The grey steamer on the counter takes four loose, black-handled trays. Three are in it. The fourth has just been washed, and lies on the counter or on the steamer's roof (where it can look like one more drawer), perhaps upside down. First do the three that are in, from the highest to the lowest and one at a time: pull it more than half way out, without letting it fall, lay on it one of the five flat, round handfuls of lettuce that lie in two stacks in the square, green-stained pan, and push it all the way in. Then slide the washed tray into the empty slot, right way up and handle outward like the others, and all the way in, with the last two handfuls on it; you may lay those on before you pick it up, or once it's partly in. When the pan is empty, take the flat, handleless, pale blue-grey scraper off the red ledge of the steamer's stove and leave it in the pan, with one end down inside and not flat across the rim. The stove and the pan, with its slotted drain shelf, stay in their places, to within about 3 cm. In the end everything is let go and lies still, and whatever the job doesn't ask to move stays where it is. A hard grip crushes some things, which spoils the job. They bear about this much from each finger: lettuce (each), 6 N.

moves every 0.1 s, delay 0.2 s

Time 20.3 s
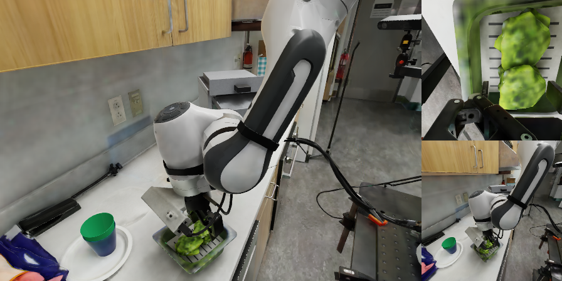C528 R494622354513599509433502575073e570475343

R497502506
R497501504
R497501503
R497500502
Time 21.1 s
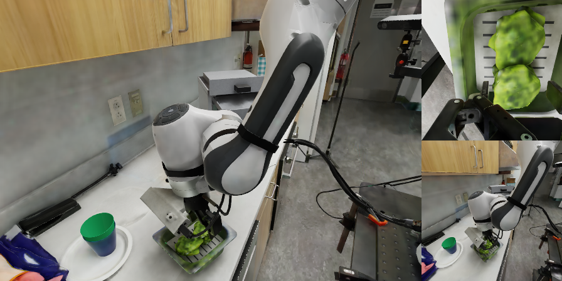C528 R493623355513598512432500574073e570476343

hold
R501500500500500500478
R501499500500500500478
R501499500500500500479
hold
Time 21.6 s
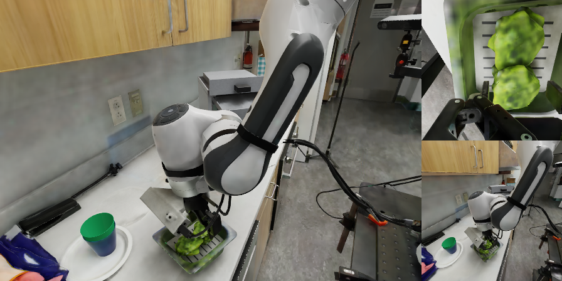C528 R492623355513598512432500574056e570476343

R499482498
R497464496
R500446504
R504432510
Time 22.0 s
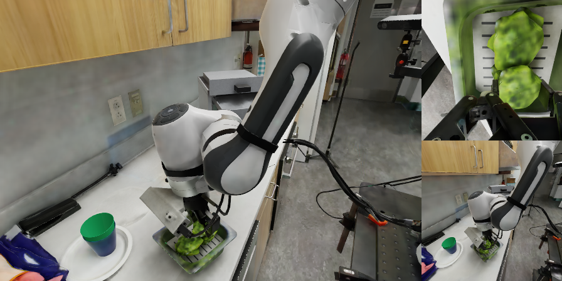C528 R492621356512598512432499574051e571475342

R508445508
R509463504497499499500
R511483498496499499500
R511496494495499499500
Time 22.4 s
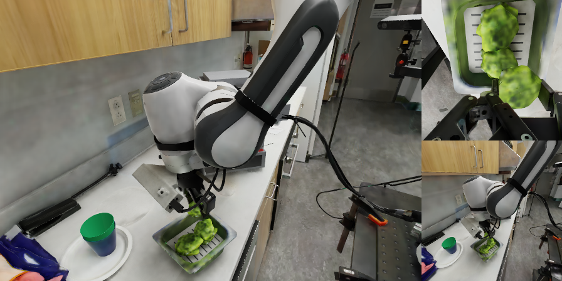C528 R490607359512598515433497574051e576470340

R511500493495498499500
R510499493495498499500
R507497495496498499500
R504496497
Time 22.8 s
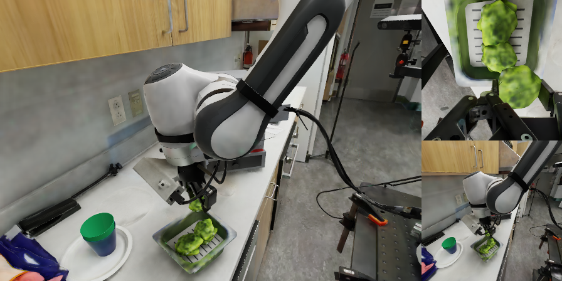C528 R491605359513598514433498574051e578468340

R502495499
R502496499
R501497499
hold
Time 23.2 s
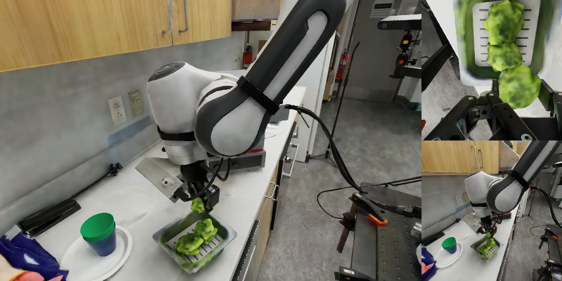C528 R492605358513599511432501574051e578468340

hold
hold
hold
R501481509501495498500
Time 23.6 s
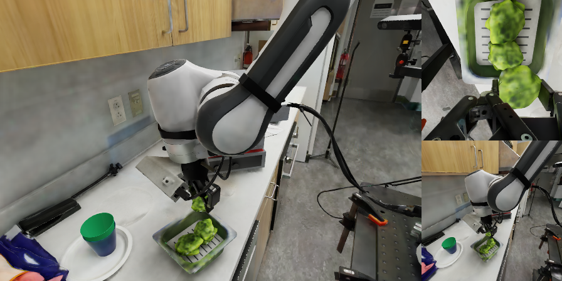C528 R493604358513599511432501573051e580467340

R503460518501490497500
R504441526501486496500
R503429531501484496500
R503426531501484495500
R503429530501483495500
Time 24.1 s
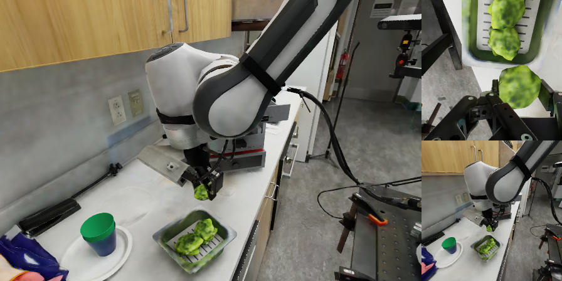C528 R495594363516598513425503566051e583464338

R501432529501483495500
R500435529501483495500
R500435530501483495500
R500435532501483495500
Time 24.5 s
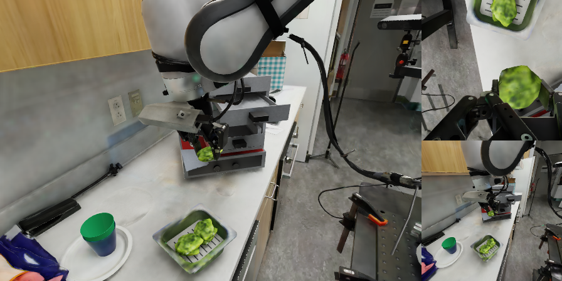C528 R497572372519597517415507551051e592459335

R502439538501482494500
R505443545502481494500
R508459551502481494500
R511472555503481494500
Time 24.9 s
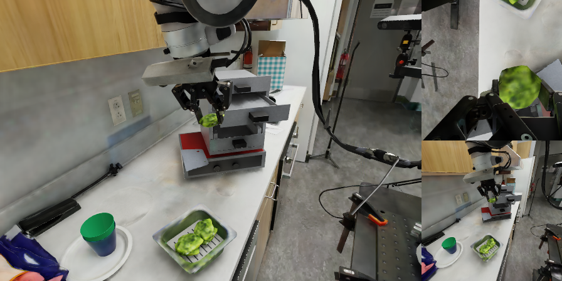C528 R499553379521596521407513534051e597456333

R511484553504483494500
R513492553504484494500
R513496553505484494500
R513498553505484495500
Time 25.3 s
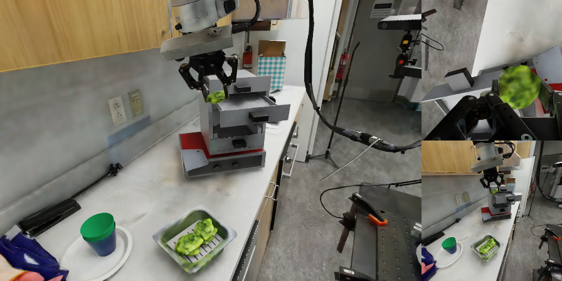C528 R504544392522595524403518516051e600455333

R518505549505486496500
R524512543505487497500
R529517537505489497500
R522513527505492499500
